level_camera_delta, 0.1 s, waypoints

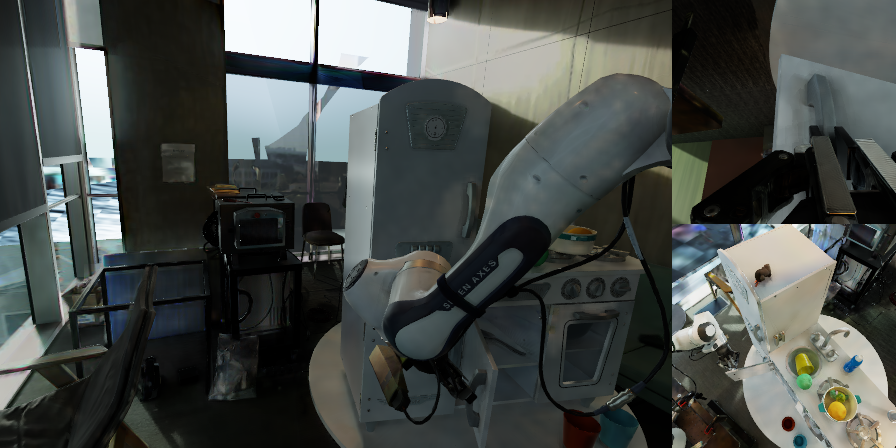R 273 458 586, 69 72 8, -14 2 99, 15. Camera 282, 1 21 98, 100 -3 0

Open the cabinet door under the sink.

R488498505502499501485
